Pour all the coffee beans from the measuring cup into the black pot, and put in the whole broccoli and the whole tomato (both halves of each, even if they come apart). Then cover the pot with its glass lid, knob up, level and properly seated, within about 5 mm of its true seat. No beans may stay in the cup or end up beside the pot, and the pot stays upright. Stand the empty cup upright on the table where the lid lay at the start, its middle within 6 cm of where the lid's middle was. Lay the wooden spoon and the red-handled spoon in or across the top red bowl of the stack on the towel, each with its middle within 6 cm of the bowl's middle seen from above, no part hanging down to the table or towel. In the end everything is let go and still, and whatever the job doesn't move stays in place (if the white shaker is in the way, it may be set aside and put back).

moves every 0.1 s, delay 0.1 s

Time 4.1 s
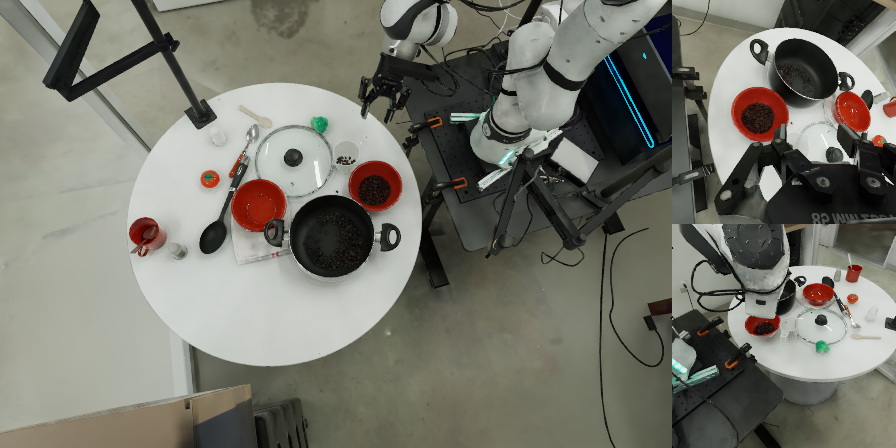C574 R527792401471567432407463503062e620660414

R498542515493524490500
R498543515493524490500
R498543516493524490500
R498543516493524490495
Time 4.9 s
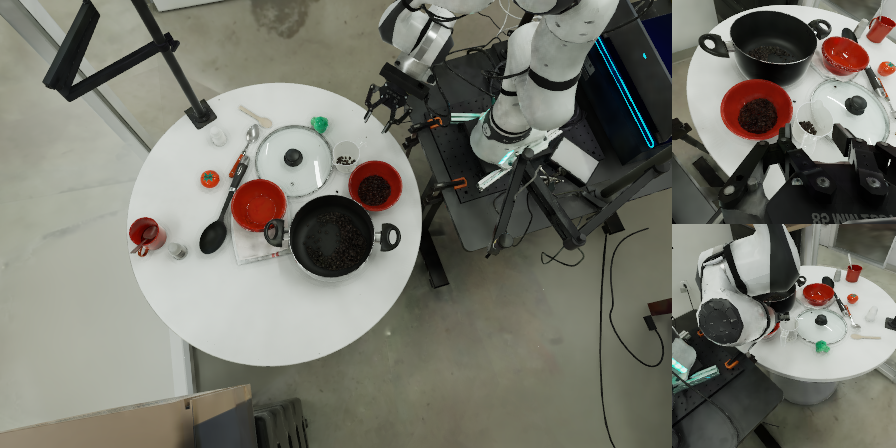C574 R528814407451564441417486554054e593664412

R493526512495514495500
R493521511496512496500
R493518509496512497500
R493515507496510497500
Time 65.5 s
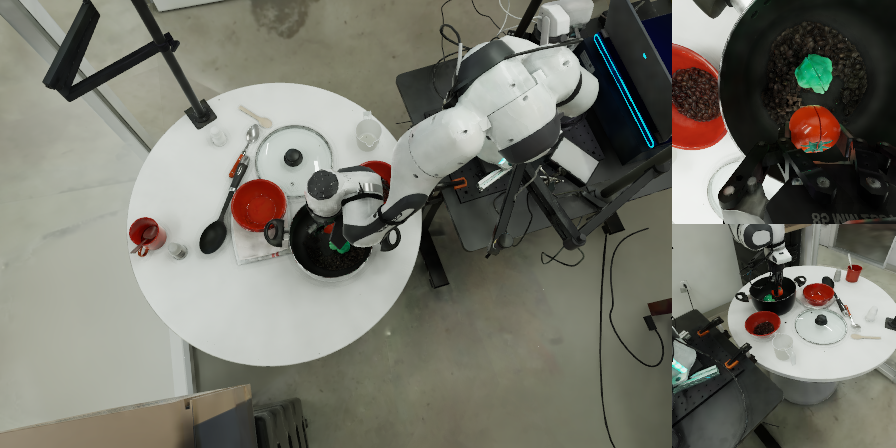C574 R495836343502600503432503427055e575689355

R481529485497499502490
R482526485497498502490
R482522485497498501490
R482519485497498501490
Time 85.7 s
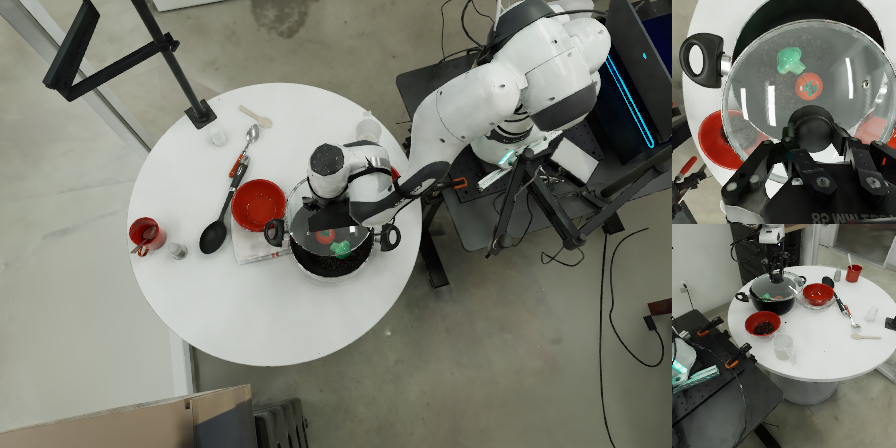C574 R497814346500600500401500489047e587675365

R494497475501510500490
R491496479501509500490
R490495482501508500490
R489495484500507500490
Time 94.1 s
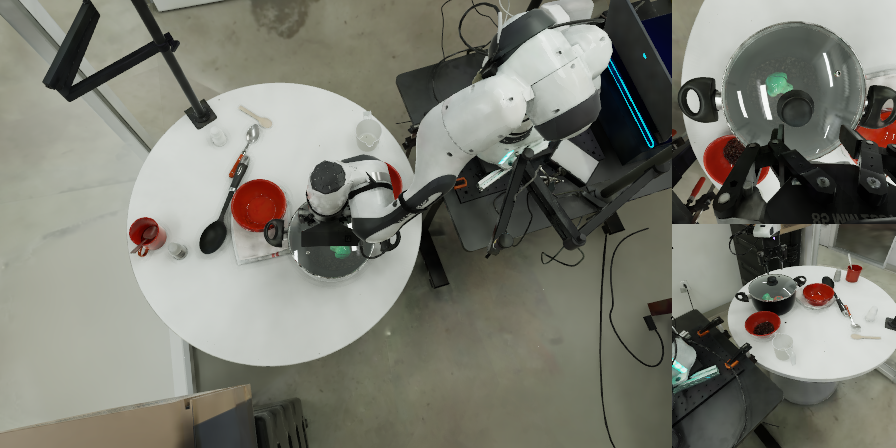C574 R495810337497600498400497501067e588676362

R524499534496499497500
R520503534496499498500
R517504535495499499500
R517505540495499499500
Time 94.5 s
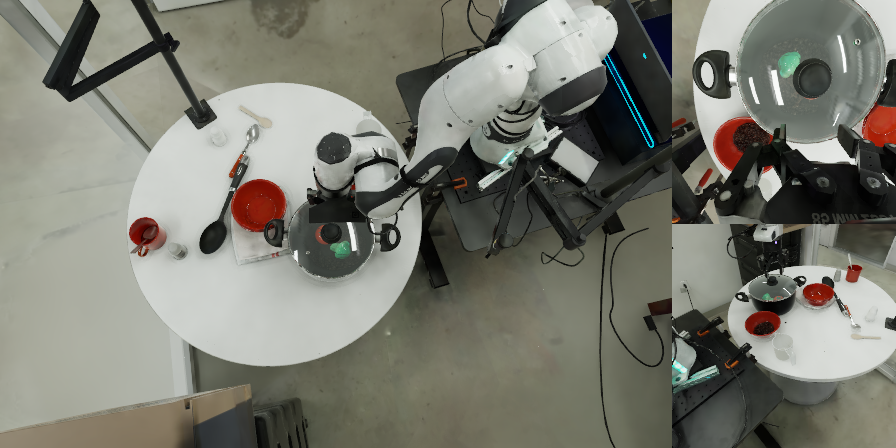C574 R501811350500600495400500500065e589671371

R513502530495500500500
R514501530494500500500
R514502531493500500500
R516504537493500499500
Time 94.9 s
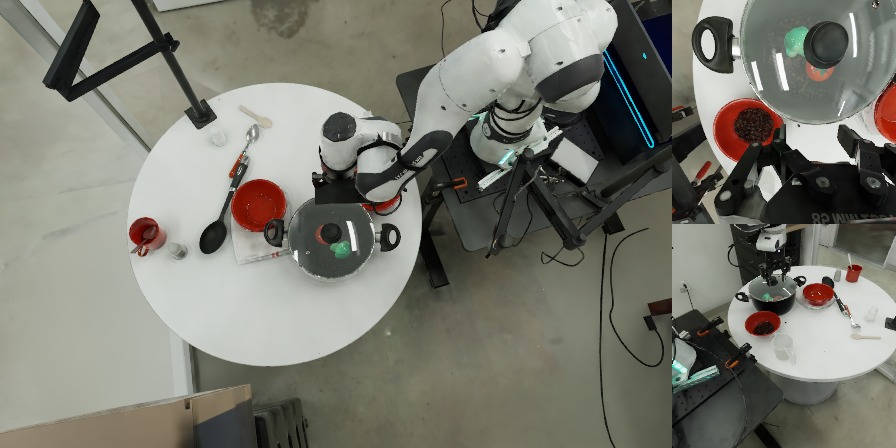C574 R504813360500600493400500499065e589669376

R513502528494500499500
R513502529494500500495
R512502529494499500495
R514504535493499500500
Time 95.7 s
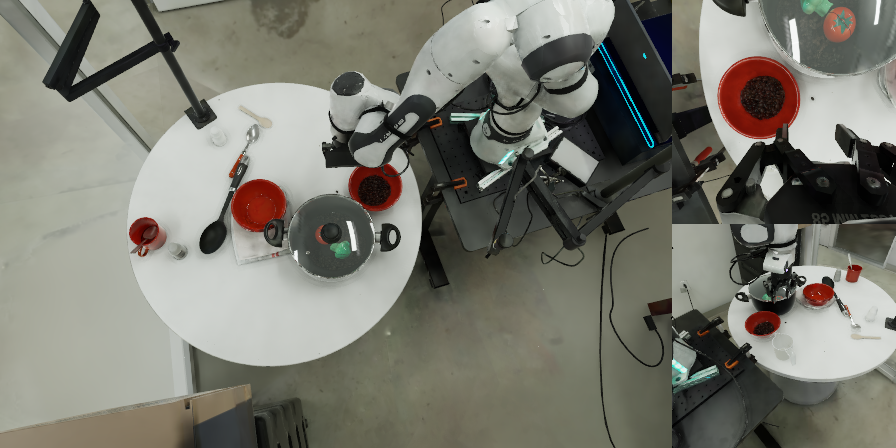C574 R510818382502599485400501498060e586668384

R510503526495500501500
R510503528494500500500
R510503529494500501500
R512505535493500500500
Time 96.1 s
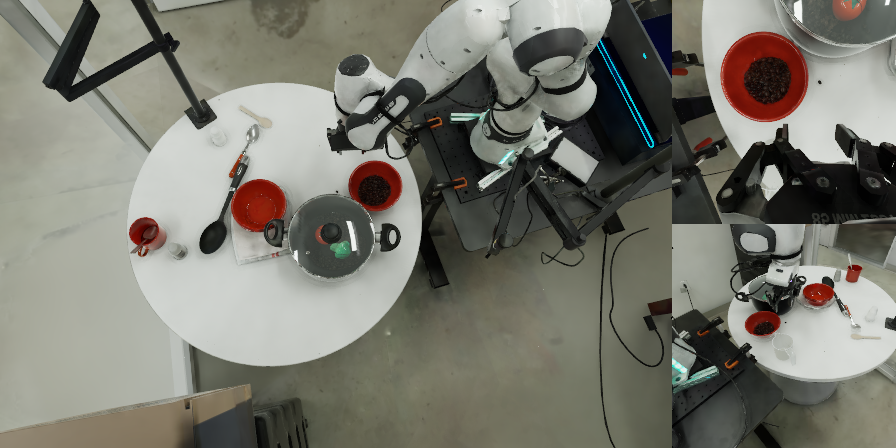C574 R513820394501598482400501497060e585668388

R510504526494500500500
R510505527494500499494
R510506528494499499494
R511508534493499499500
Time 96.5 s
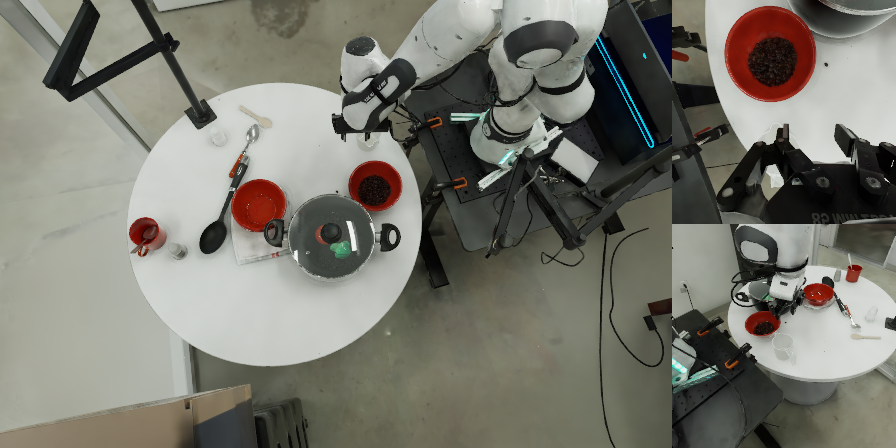C574 R516822403500598479400500497057e583668391

R509507527495500499500
R509509530495500499500
R508509531495500499500
R509511537494499498500
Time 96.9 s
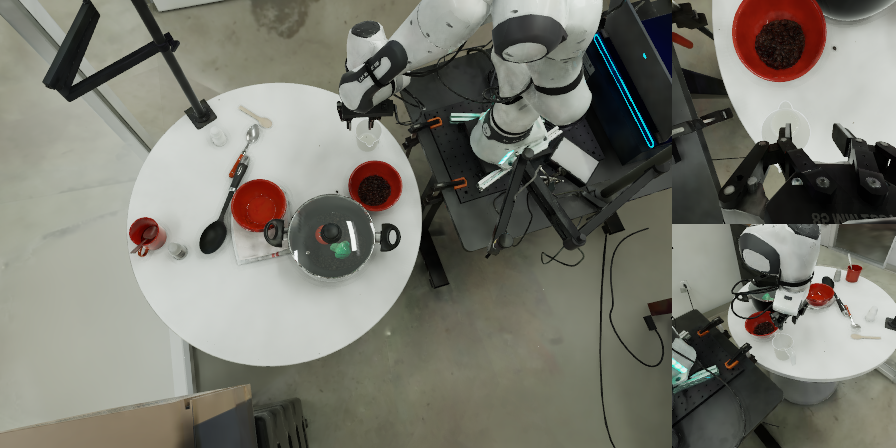C574 R519824413500597475400499496054e581668394

R505509529495500498500
R502508530495500499500
R500508528495500499500
R500508527495500499500
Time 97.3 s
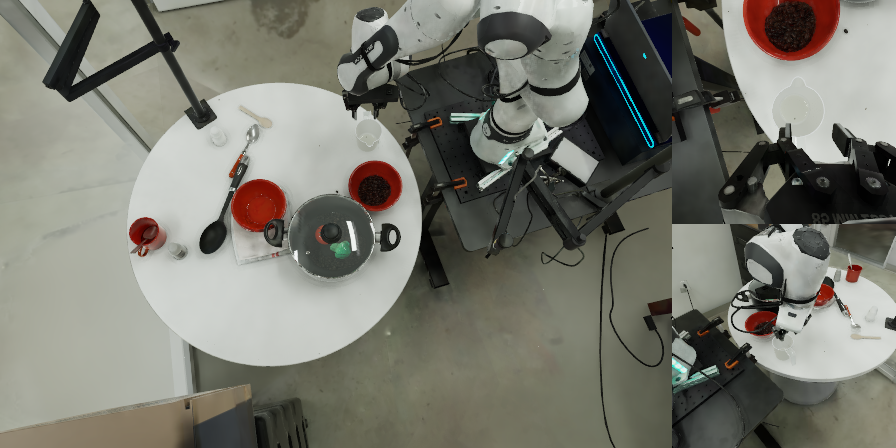C574 R524826423501596471400500495054e577670397

R500507526496500499500
R499506523496500500500
R498505518497500500500
R497504515497500500500
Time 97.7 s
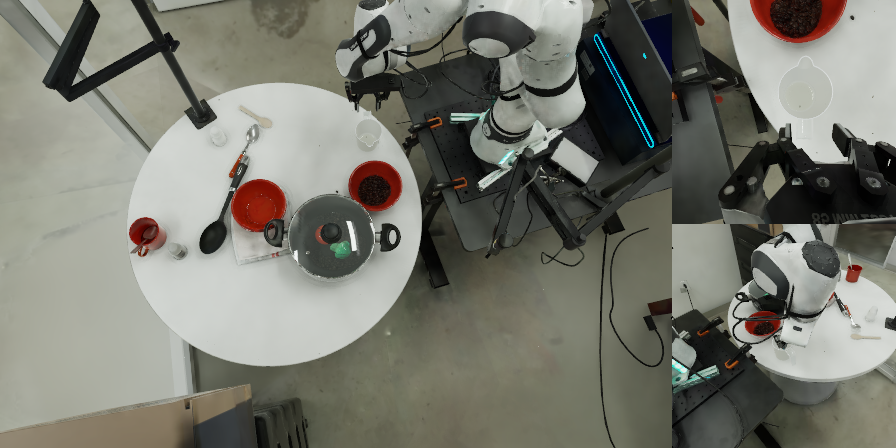C574 R525828430502595469400500495054e573672399

R496503512497500499500
R496503511497501499500
R496503511497501500500
R497503512
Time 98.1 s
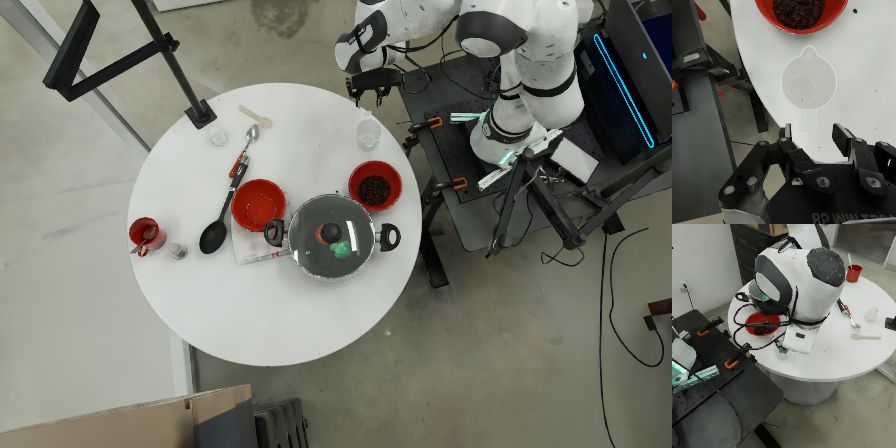C574 R526829433502595468400500494054e572673400

R496502510
R495501507
R494500504
R494500502
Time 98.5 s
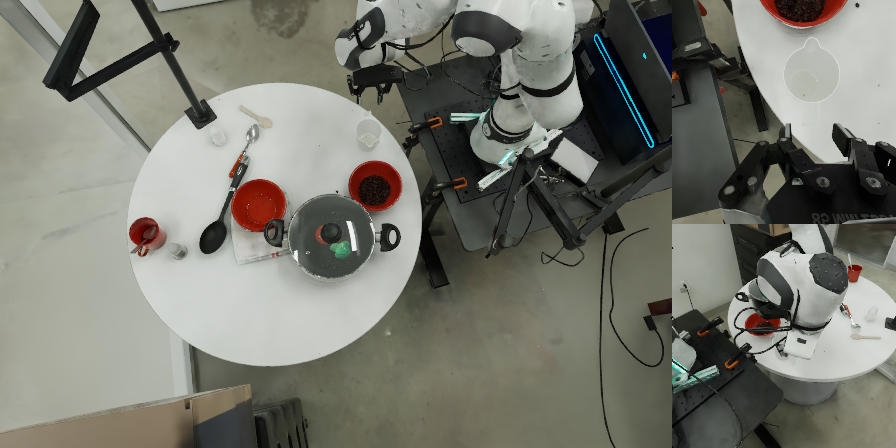C574 R527829436502595468400500494054e570674401

R494500501
R495500502
R497500502
R499500502
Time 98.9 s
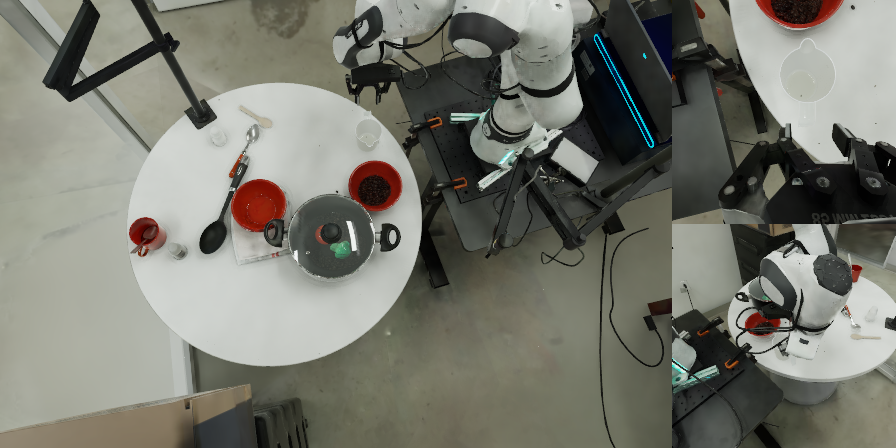C574 R525829436502594466400500495054e569675401

hold
hold
hold
hold
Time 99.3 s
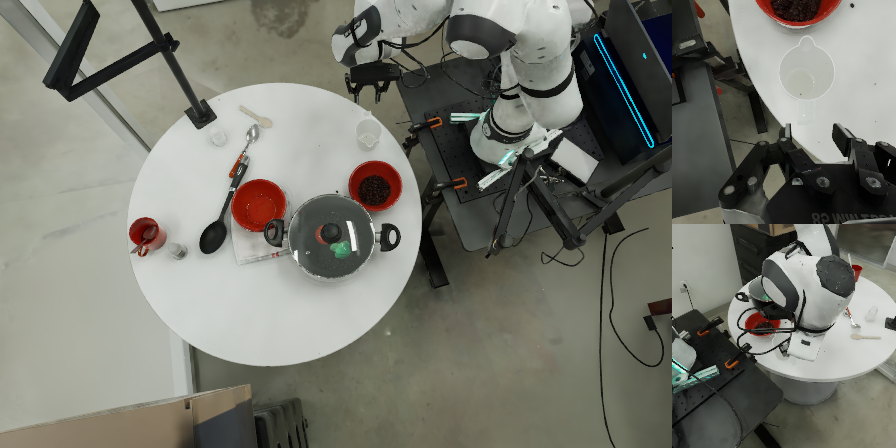C574 R525830436502594466400500495054e569675401

hold
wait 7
R501503498
R501506497
R501509496500499499500
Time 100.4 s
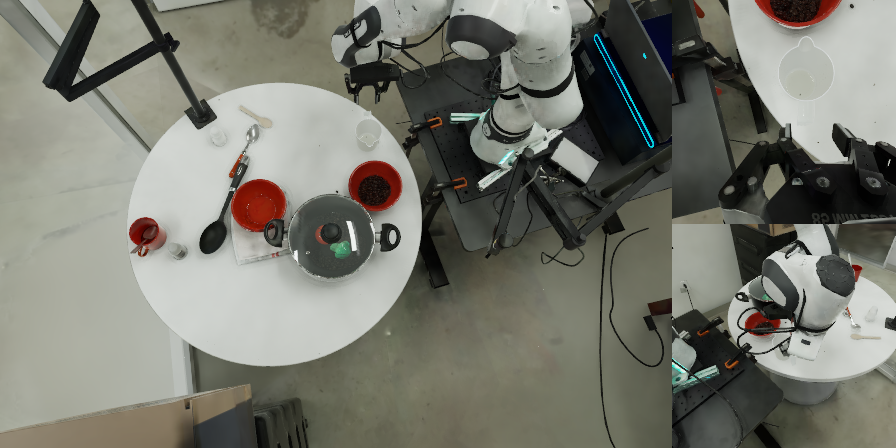C574 R525829436501594466400500495054e569675400

R502511496
R502512497
R501513497
R500514498
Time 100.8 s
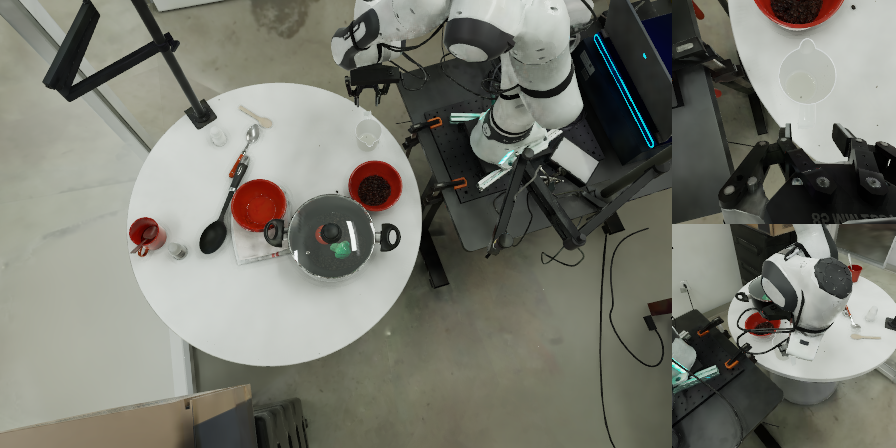C574 R525831435502594465400500495054e568676400

R499514499
R498515500
R497515501
R497515502
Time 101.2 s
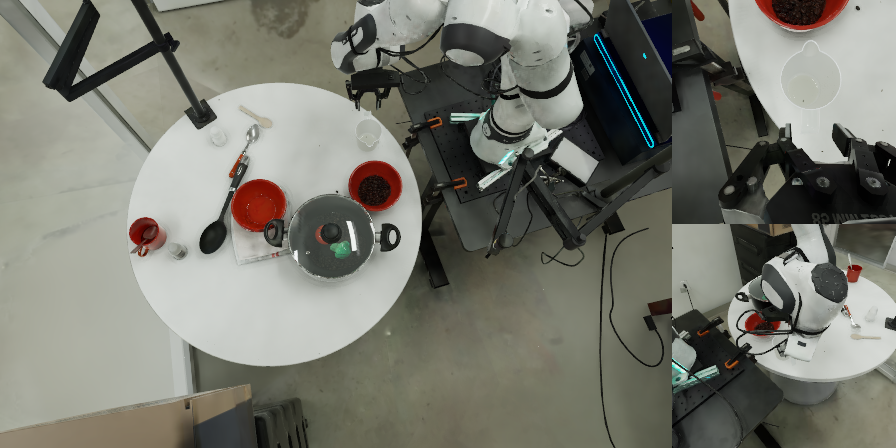C574 R526834433503594465400501495054e566678399

R497515503
R497516504
R497516505
R497516505
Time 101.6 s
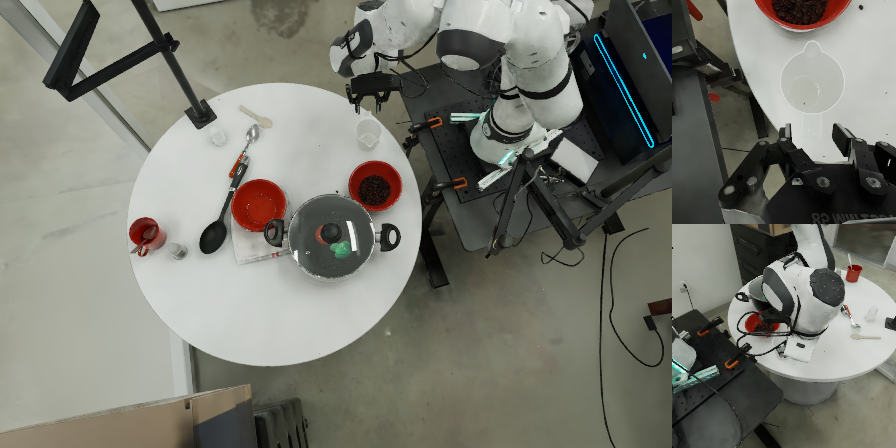C574 R526837431503593464400501494054e563680398

R497514505
R497514505
R496515504
R496513504
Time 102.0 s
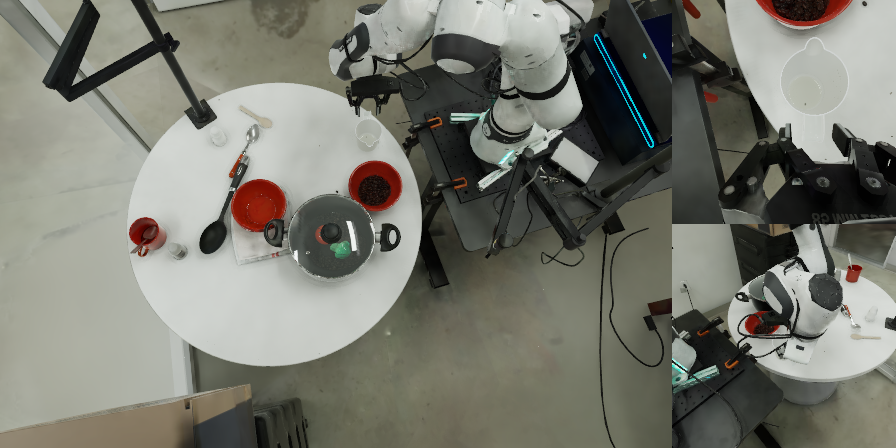C574 R526839431503593465400501494054e562681397

R497511505
R497509506
R497507506
R497506506
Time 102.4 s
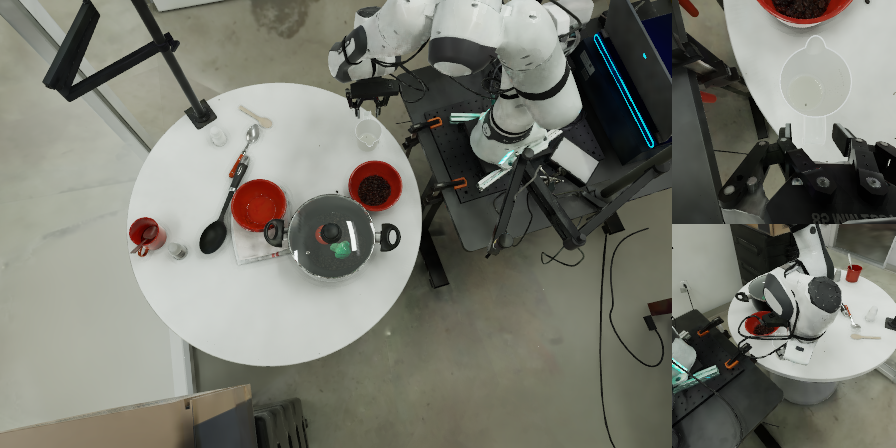C574 R526840431503594465400501494054e560683397

R497506506
R497505505
R498504504
R499502502
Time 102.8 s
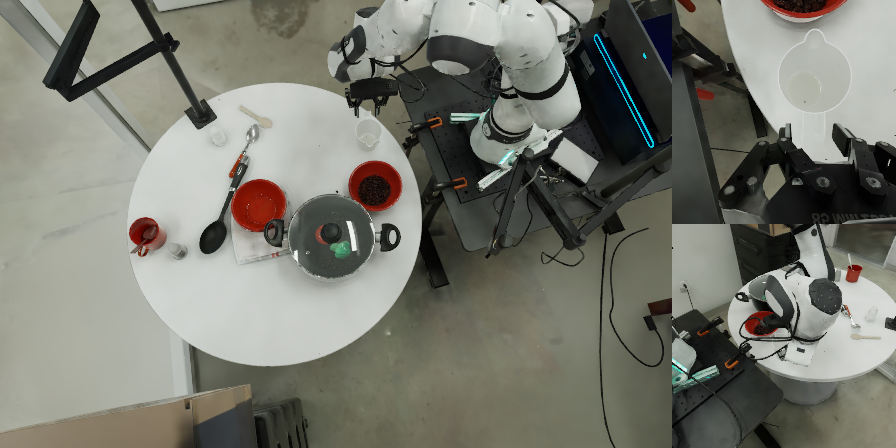C574 R525842432503594466400501494054e560683398

hold
hold
hold
hold
R500499499500499501460
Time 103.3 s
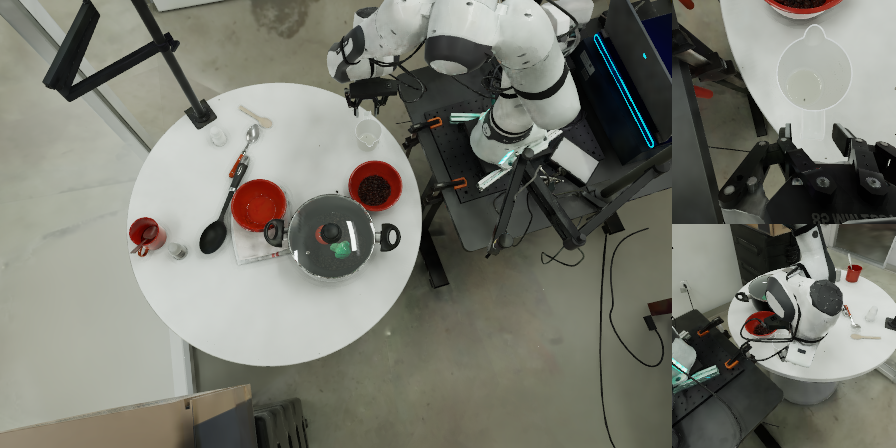C574 R525842432503594466400501494054e559684399

R500499499500499501460
R500499499500499500460
R501499499500500500460
R501499499500500500469
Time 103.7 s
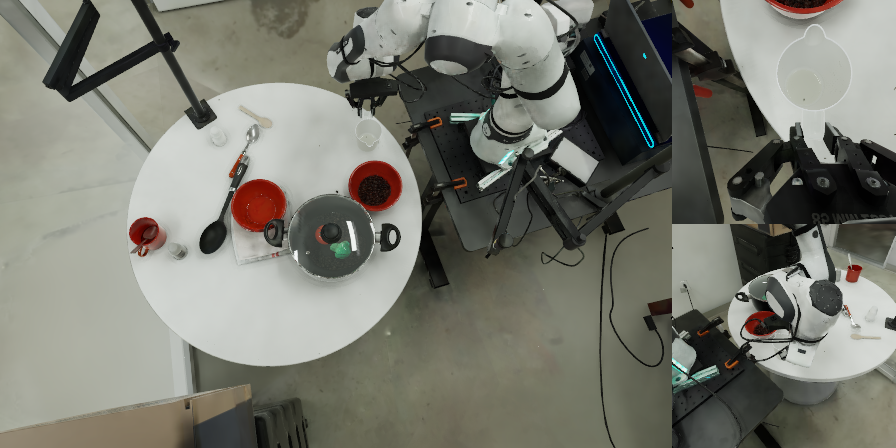C574 R525842432503594466400500494028e559684399

R501499499500500500475
R501499499500500500475
R501499499500500500475
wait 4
R493487497
R485474494
R471475490
R460478486
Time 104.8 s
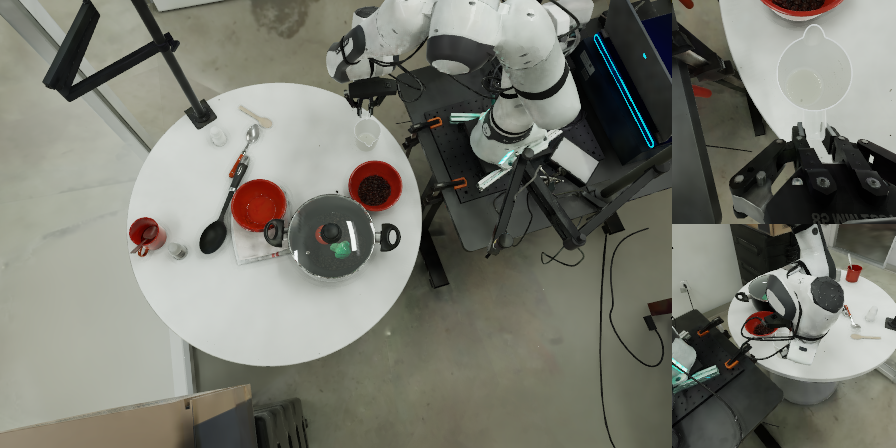C574 R523840432502594466400500493026e560683398

R453486484
R464493488
R464499488499501497490
R463502489499500496490
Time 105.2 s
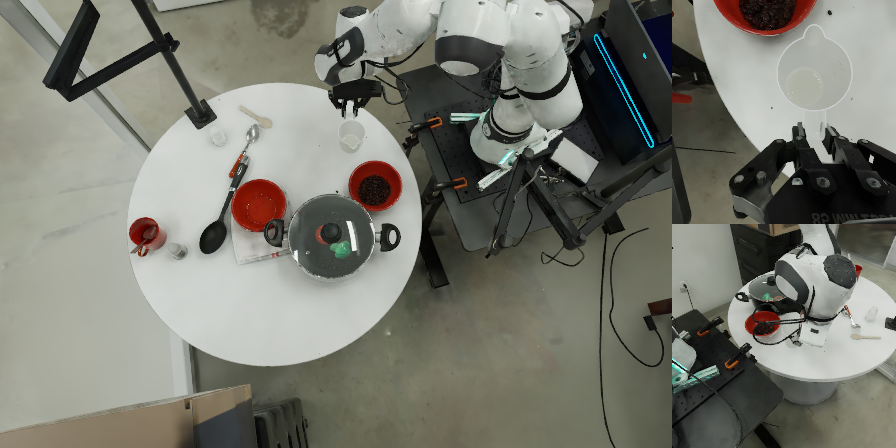C574 R509834427499594467400497493026e562681396

R458505488499500496490
R465506491499500495490
R464507491499500495490
R462508491500500495490
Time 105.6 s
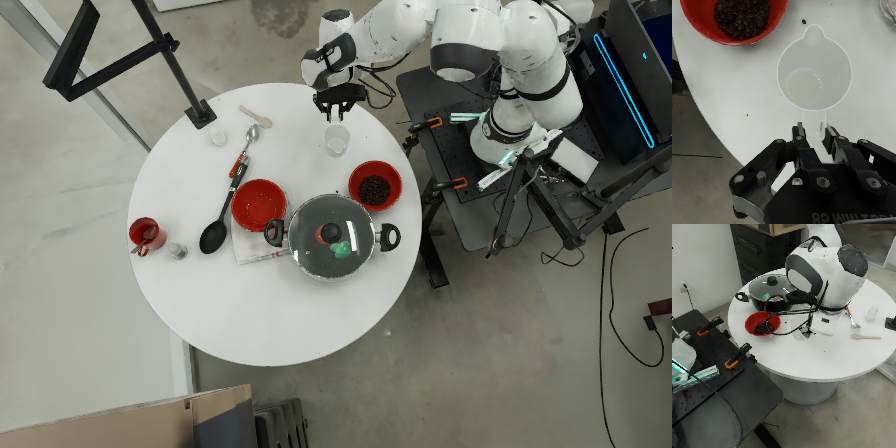C574 R499834423499594466400496493026e559684395

R457507489500500495490
R465507491500500495490
R464507491500500495490
R462508491500500495490
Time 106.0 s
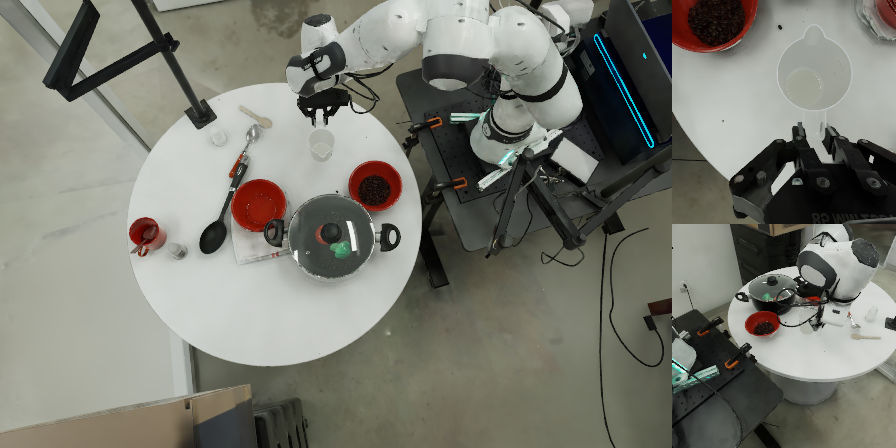C574 R488834420499594466400496494026e556688393

R458507490500500495490
R465507491500500495490
R469510493500500495490
R474513495500500495490
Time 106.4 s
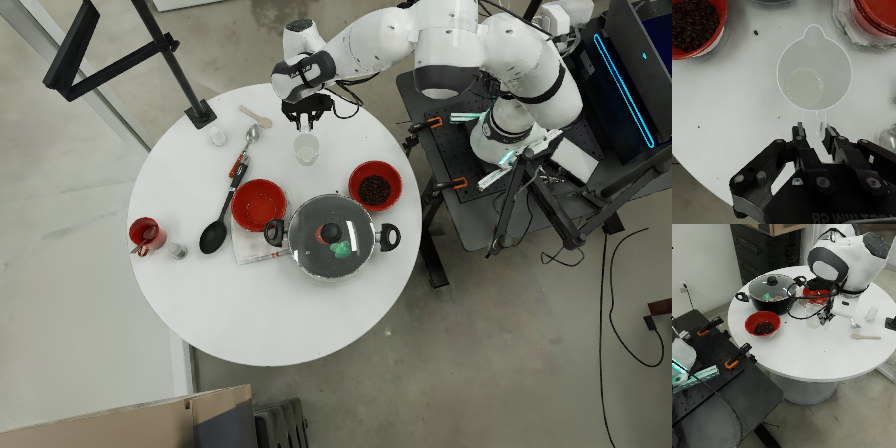C574 R477834416499594466400496494026e552692391

R477514496500500495490
R479513497499500495490
R485512498499500495490
R490513500499500495490
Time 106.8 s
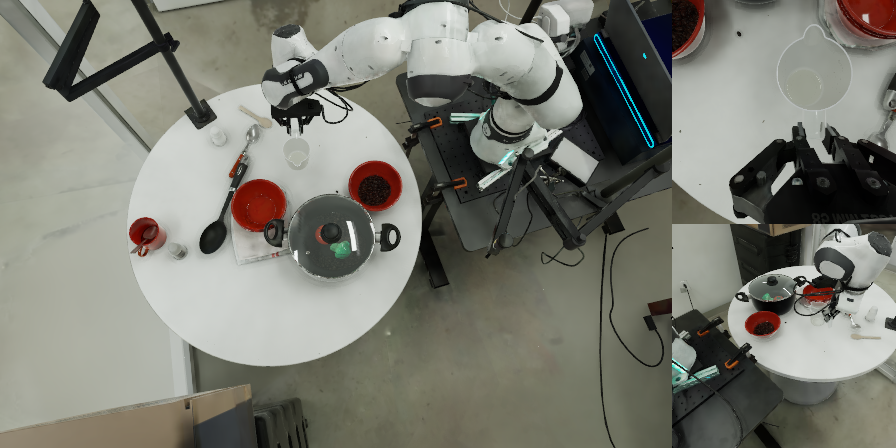C574 R469836414499594466400497494026e549697390

R494514502499500496490
R497514502499500496490
R497515502499500496490
R497515501499500496490
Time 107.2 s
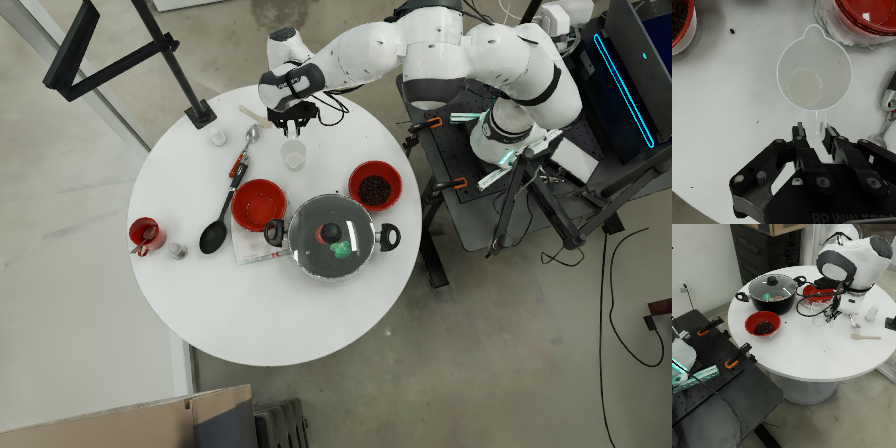C574 R468838414500594467400497493026e548700390

R496515501499500496490
R497512501499500496490
R498509501499501497490
R498507501499501497490
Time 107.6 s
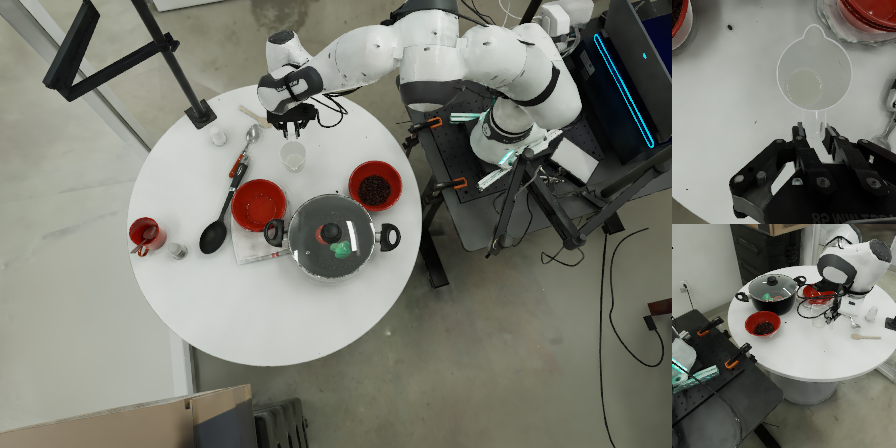C574 R468841414500594467400498493026e547701391

R499505501498501497490
R498505501498501497490
R499505501498501497490
R499505501499501497490
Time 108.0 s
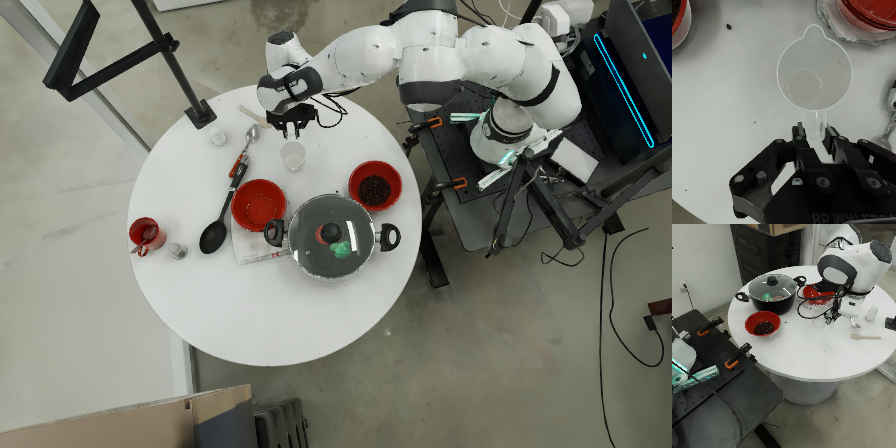C574 R467841414501594466400498493026e546702391

R500504501
R500502500
R501501500
hold
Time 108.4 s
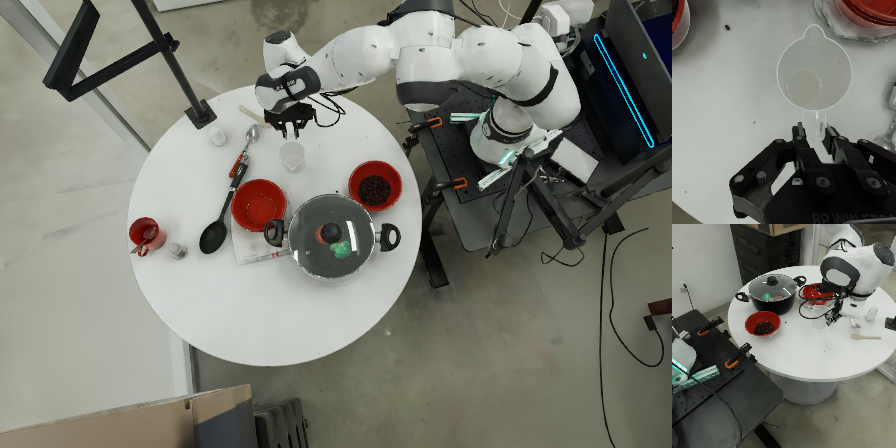C574 R467842414502594466400500494026e545704392

hold
hold
hold
R502500500500499500525
R502500500500499500525
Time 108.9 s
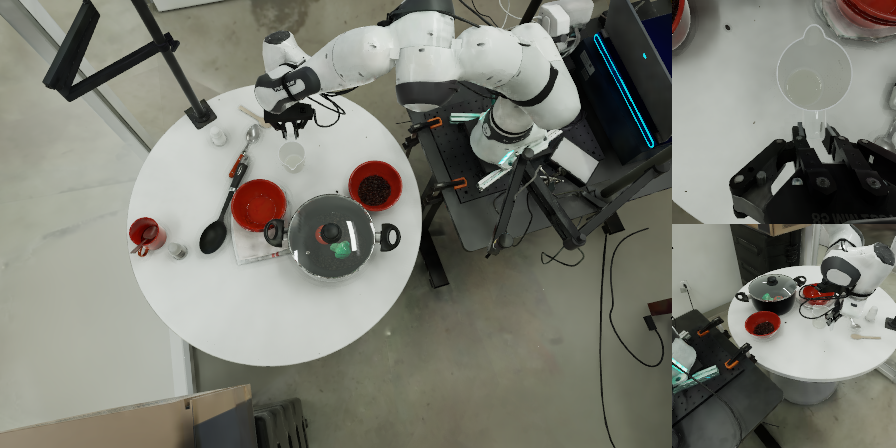C574 R467842414502594466400500494026e545704392

R502500500500500500525
R501500500500500500516
R500499500500500500507
R500498500
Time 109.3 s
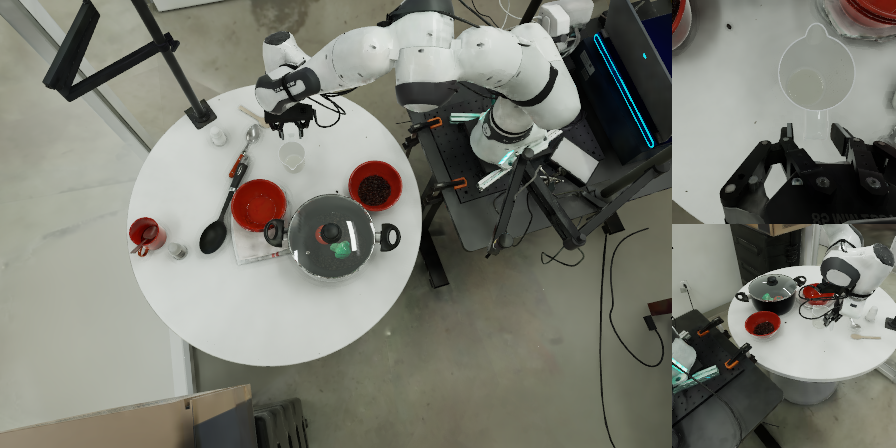C574 R467843414503594466400501494050e545704392

R500498500
R500498500
R500498500
R500498500
R500498500
R500498500
R500498500
R500498500
R499485503
R499472507
R492454508502503500500
R486441507503506500500
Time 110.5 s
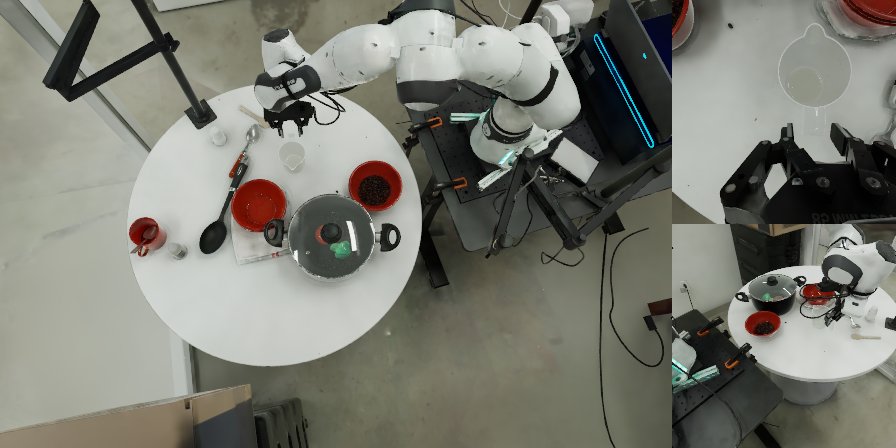C574 R466838416503594467400501493050e546701392

R475446499507511499500
R467458492509514498500
R471476489509512498500
R470503489509512497494
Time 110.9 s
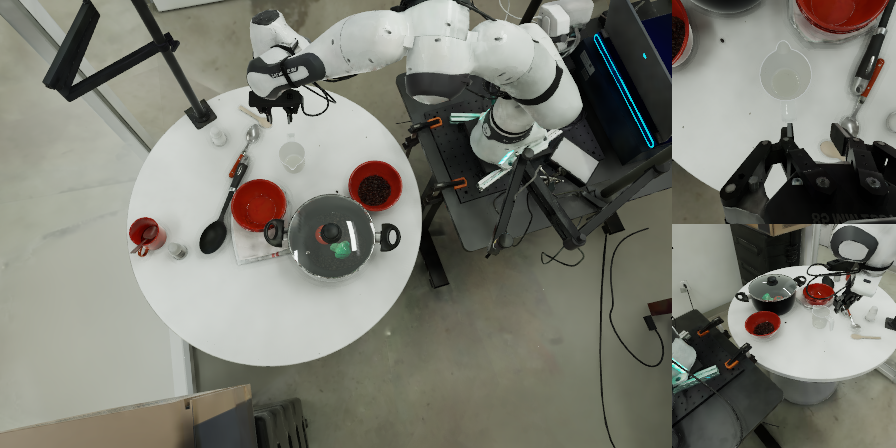C574 R459823417500596472400501503050e550696391

R469523492510512497494
R467534497511513497495
R462543500513513498500
R458546500513513498500
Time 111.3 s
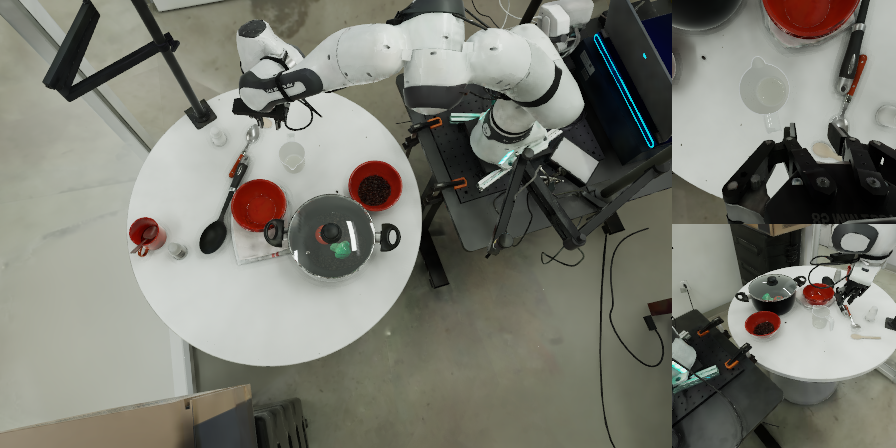C574 R452825413500597478401504516044e548701387

R457545499513512499500
R458542498513511499495
R461538499512510500495
R465533498511508500500
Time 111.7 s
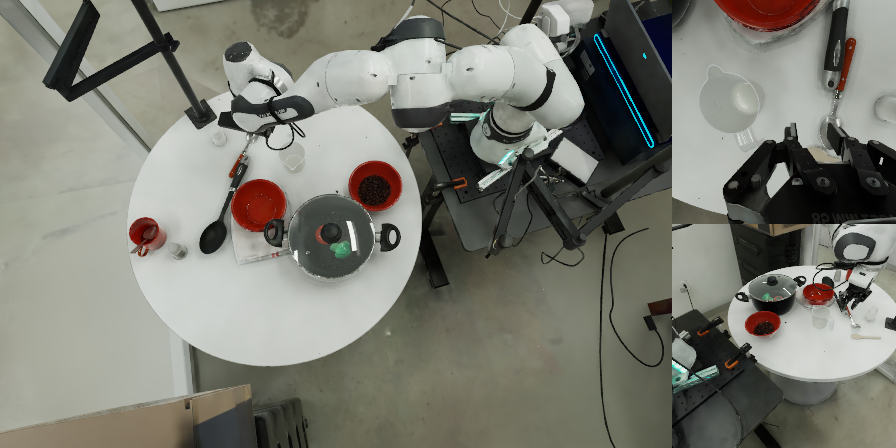C574 R443835412501599487404505529041e542713385

R469528498509506500500
R474524498507505500500
R479520498506504500500
R483517498504503500500
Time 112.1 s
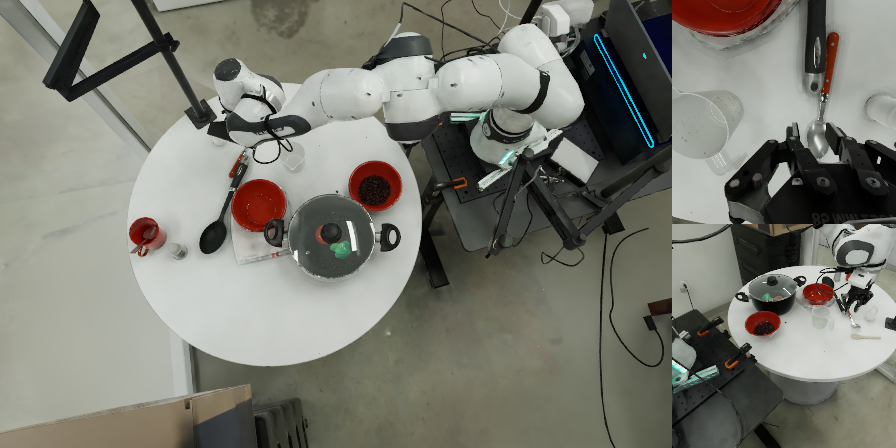C574 R436842412500600495407502537039e539724384

R485515498504503500500
R487514498503502499500
R487514498503502499500
R488515498502502499500
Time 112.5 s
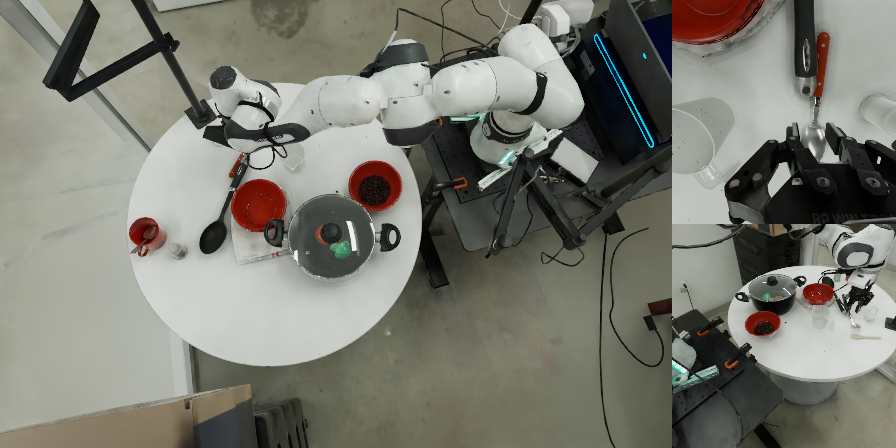C574 R433844412500600498408501540039e538729384

R490513498
R492511499
R494509499
R495507498
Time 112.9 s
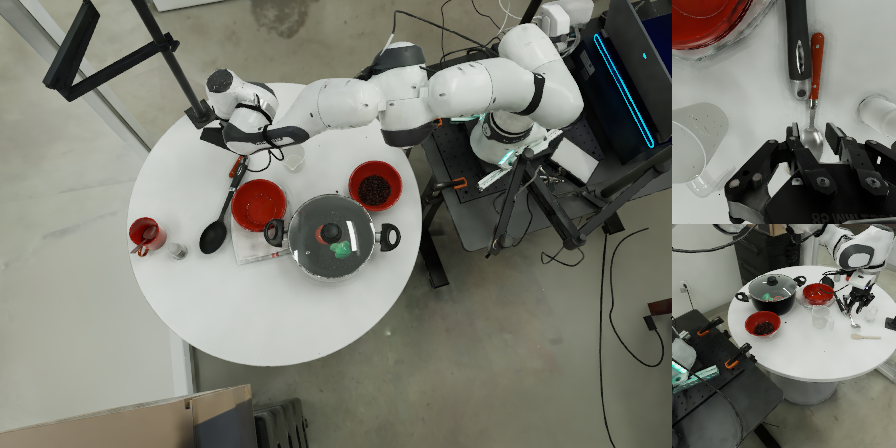C574 R432846412500600499409501542039e538732385

R496507498
R496507497
R497507498
R498505499
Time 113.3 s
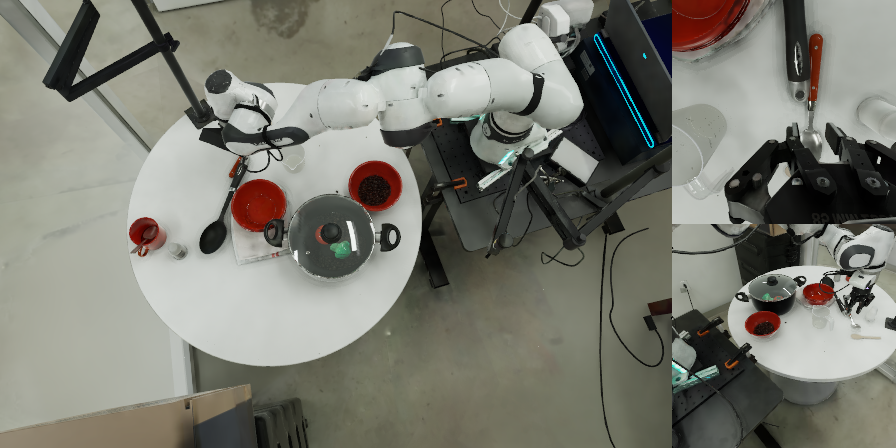C574 R431846411501600499409501541039e537733385

R499503500
hold
hold
R500498499
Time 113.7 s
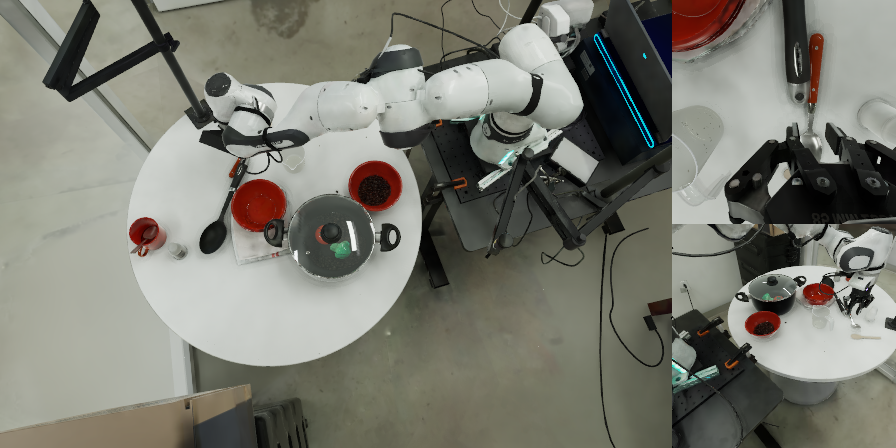C574 R430848412501600500409501541039e537735386

R500498499
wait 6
R500502499
R498505499
R497507499500499500500
R495510499
R495510499
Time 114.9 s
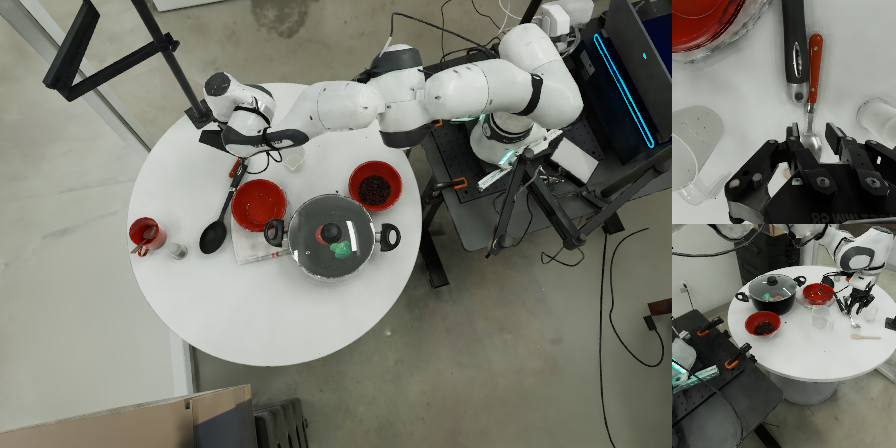C574 R430848411501600500409501541039e537736386

R495512500
R495513500
R495514499
R494514499
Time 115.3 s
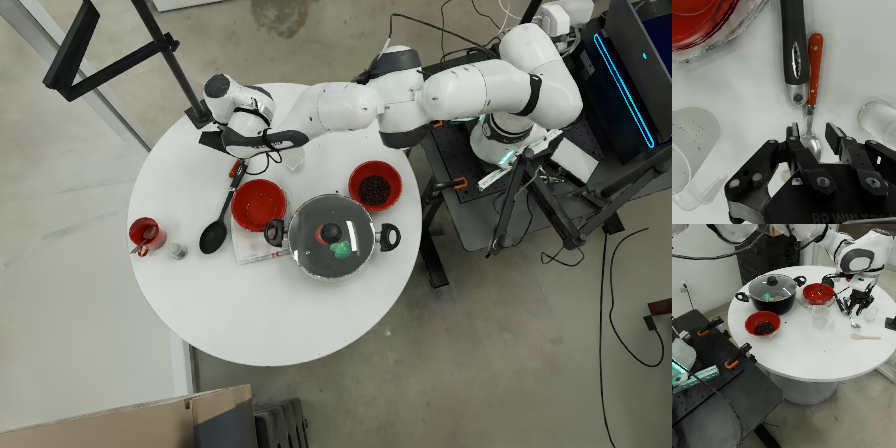C574 R430850412501600500409501541039e537738387

R494513499
R495513499
R496514499
R496514499
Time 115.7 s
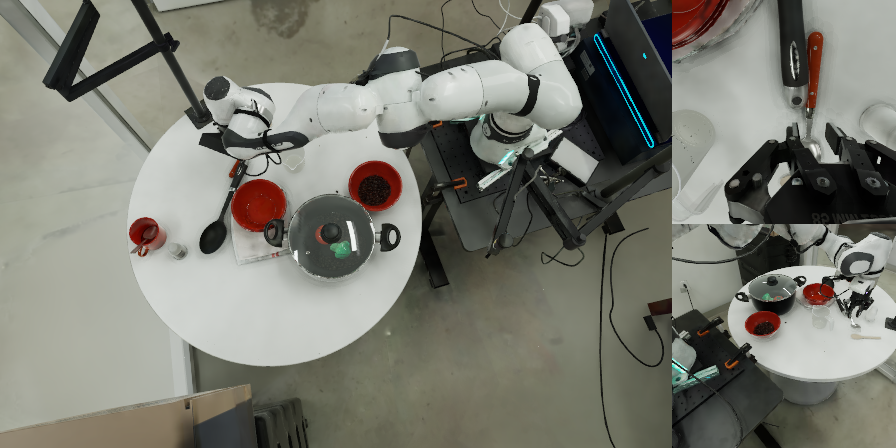C574 R429853412501600500409501541039e537741388

R496513499
R496512499
R496512499
R496512499
